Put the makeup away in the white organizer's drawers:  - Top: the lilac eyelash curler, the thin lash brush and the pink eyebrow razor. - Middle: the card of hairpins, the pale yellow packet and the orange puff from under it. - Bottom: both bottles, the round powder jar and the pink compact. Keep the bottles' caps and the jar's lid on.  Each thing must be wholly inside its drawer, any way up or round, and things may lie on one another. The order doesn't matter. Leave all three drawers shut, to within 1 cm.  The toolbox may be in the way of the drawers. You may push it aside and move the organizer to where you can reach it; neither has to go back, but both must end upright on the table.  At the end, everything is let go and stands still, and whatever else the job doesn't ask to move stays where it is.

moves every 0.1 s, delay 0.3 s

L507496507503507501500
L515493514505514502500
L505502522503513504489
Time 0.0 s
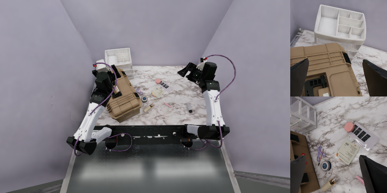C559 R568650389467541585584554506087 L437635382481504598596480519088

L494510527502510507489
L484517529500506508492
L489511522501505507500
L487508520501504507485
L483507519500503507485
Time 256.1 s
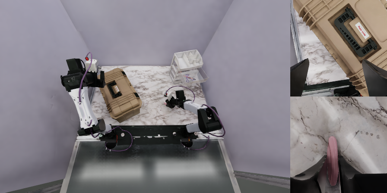C559 R550732365443573539556499583017 L421644362511571570599499486087

R510496473483501493490
R511490463479500492490
R507470483490501494490
R502452509504501498490
R499453521510501500490
R499463521510501500490
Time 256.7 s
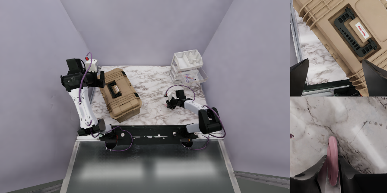C559 R552731360446579530557507582017 L421644362511571570599499486087

R501481510504501499490
R502490504
R502490505
R502490507
R502489507503501499490
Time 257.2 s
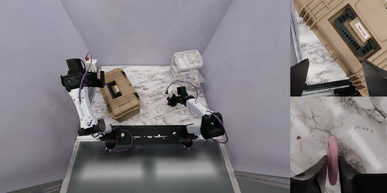C559 R551721363446576535557503582017 L421644362511571570599499486087

R502489508503501499490
R501490507503501499490
R501493505
R501497502
hold
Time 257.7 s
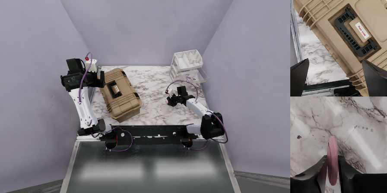C559 R551719364446576536557501582017 L421644362511571570599499486087

hold
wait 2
R507492498497501499490
R514484497493502498490
R520473498492504498490
R525470498491505498490
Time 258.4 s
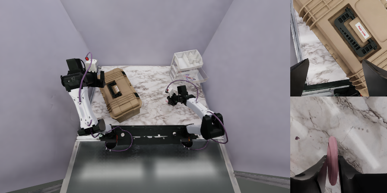C559 R552718364447577536558501582017 L421644362511571570599499486087

R528465503491506498490
R530459508492507499490
R532452517494509499490
R533451521496510499490
R534457524496511499490
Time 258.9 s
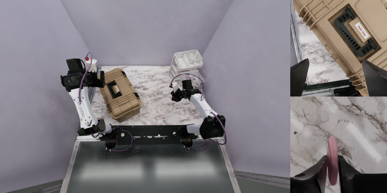C559 R559704368452579539565502576017 L421644362511571570599499486087

R537462526496512499490
R537474525496512499490
R536483523496512499490
R533489520496512499490
R524495514496509499490
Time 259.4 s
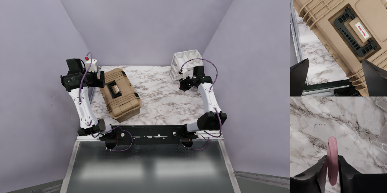C559 R572681382460577549576498565017 L421644362511571570599499486087

R526496517497510500490
R529498519497512500490
R536496525498514500490
R532498522498513500490
R532501522498512500490
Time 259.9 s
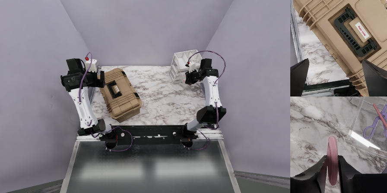C559 R584673391468578555584496554017 L421644362511571570599499486087

R533502522498513500490
R538501527498514500490
R533504523498512500490
R534508522498512501490
R535511521498512501490
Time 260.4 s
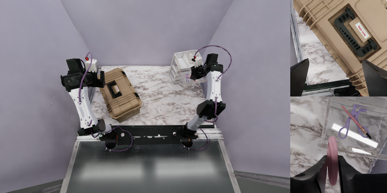C559 R596669401478577560591494541017 L421644362511571570599499486087

R540509525498514500490
R534509521498511500490
R533513521499511500490
R533515521499511501490
R539514526501512500490
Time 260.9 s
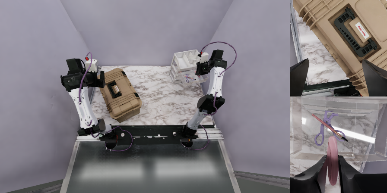C559 R609669410488576564596492528017 L421644362511571570599499486087

R536512525501510500490
R534511528504508498490
R531506533508506497490
R533500539512506495490
R530498537513505496490
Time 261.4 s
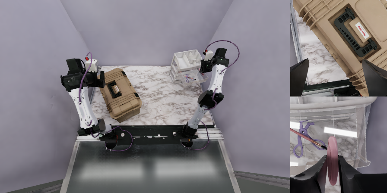C559 R618671417494576565598491519017 L421644362511571570599499486087

R524515526508504497490
R516531514504503499490
R511536508
R507533501500503501490
R507516500503503500490
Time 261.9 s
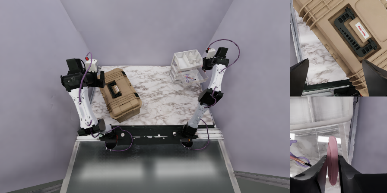C559 R626674426499570571598486515017 L421644362511571570599499486087

R506509498504503499490
R506508496503503499490
R506508497502503499490
R505508499502503500490
R503507499501502500490
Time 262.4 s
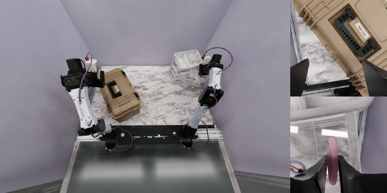C559 R625690424497576565598491515017 L421644362511571570599499486087

R501505499
R500503499
R499504498501502500490
R498504498
R498502500501501500490
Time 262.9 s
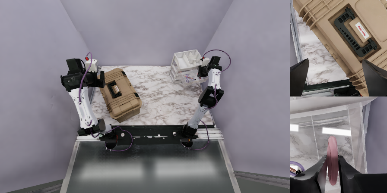C559 R625695424497577564599492514017 L421644362511571570599499486087

hold
R500498501
R500498501
R500498501
R500498501
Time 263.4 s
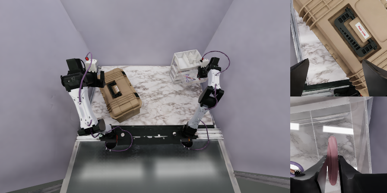C559 R625697423497578563599492514017 L421644362511571570599499486087

R500498501
hold
hold
R500498500
R500498500
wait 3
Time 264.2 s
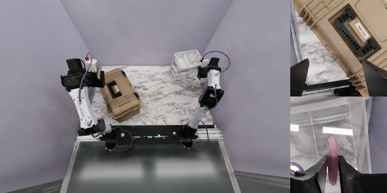C559 R625696423498577564599492513017 L421644362511571570599499486087

hold
hold
R499501500500500500514
R500501500500500500511
R500500500500500500509
hold
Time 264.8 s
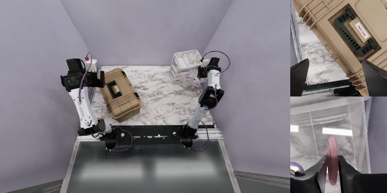C559 R625696423498576564599492513017 L421644362511571570599499486087

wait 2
R499495496498500501500
R497491492496500502500
R493487483492500504500
R490485476488500505500
R492471485493499504500
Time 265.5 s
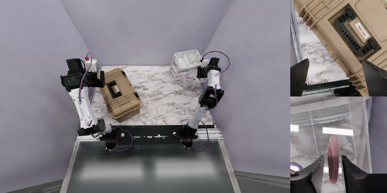C559 R624696422498577564599492513027 L421644362511571570599499486087

R494461495499499503500
R499458513508498501500
R500466525513496501500
R500475532516495501500
R501475537519494500500
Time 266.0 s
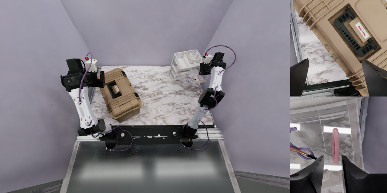C559 R624676421499574567599490512027 L421644362511571570599499486087

R494483519517494502500
R486491499514493504500
R477500478511492506500
R481491481510494505500
R483483482514494503495
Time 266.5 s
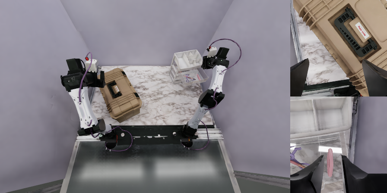C559 R622669427496562579598488515027 L421644362511571570599499486087

R486486482514494504495
R482503472511494506500
R486503478509495505500
R485500479512495505500
R484500478513494504500
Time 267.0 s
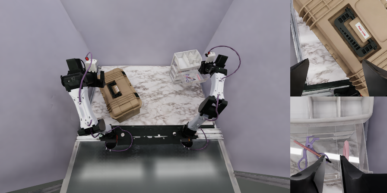C559 R613669414488554584598492520023 L421644362511571570599499486087

R481507471513494505500
R485503478511495504500
R487505481512496503500
R490511481511496502500
R490524475510497502500
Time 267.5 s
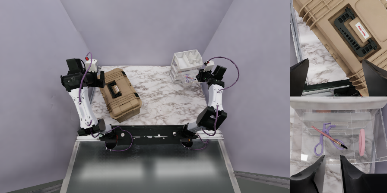C559 R606671400482543588597494523023 L421644362511571570599499486087

R493532480506499503500
R496534488503501503500
R500538495501502503500
R500535509499502504500
R498529520499502504500
